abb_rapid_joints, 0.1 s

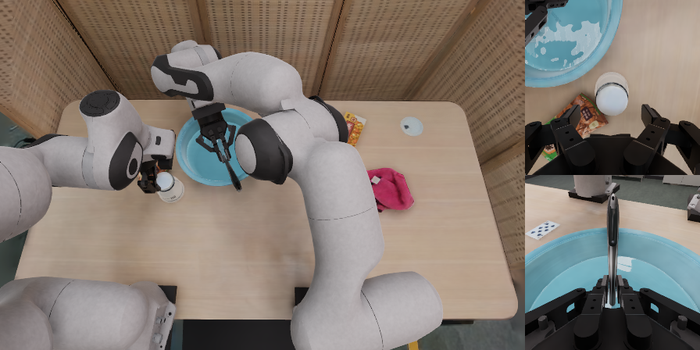R joints 17 62 23 -65 -9 71 151, 434 46 72, -74 -33 -58, -40 91 0, 11. L joints -4 -17 -3 -165 -2 148 40, 344 212 142, 0 -1 -100, -100 -1 0, 80. Camera 22 -76 930, 38 0 -93, 1 -100 0
T_ROB_R: MoveAbsJ [16.6,61.7,22.8,-65.3,-8.7,70.5,150.5], vmax, fine, tool0;
T_ROB_R: g_MoveTo 11.0;
T_ROB_L: MoveAbsJ [-3.7,-17.4,-2.9,-165.3,-2.2,147.7,39.8], vmax, fine, tool0;
T_ROB_L: g_MoveTo 79.9;

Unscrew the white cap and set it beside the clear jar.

T_ROB_R: g_MoveTo 0.2;
T_ROB_L: MoveAbsJ [-3.5,-13.9,-3.1,-166.3,-1.6,152.6,39.4], vmax, fine, tool0;
T_ROB_L: g_MoveTo 73.8;
